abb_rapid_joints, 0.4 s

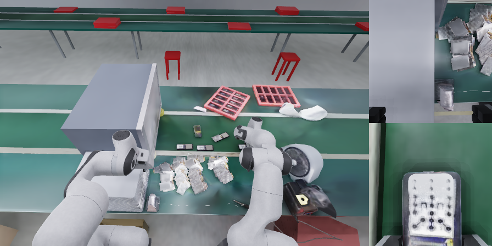R joints -11 60 -5 -76 4 129 -64, 683 -471 9, -10 0 -99, 99 4 -10, 49. L joints -1 -37 0 -160 0 121 45, 322 273 302, -3 -1 -100, -1 -100 1, 78. Camera -96 17 1131, 67 0 -74, 1 -100 1
T_ROB_R: MoveAbsJ [-11.2,59.6,-5.4,-75.9,4.1,129.4,-64.3], vmax, fine, tool0;
T_ROB_R: g_MoveTo 49.1;
T_ROB_L: MoveAbsJ [-1.0,-37.3,0.1,-160.0,-0.4,120.6,44.6], vmax, fine, tool0;
T_ROB_L: g_MoveTo 78.0;

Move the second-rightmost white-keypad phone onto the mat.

T_ROB_R: MoveAbsJ [-10.9,53.9,-5.7,-81.1,3.0,128.5,-66.8], vmax, fine, tool0;
T_ROB_R: g_MoveTo 46.9;
